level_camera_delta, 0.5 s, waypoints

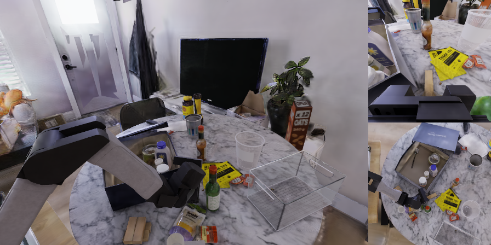R -5 539 475, 24 53 81, 96 1 -29, 22. Camera 554, -3 45 89, 100 6 0

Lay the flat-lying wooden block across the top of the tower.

R500487500500500500478
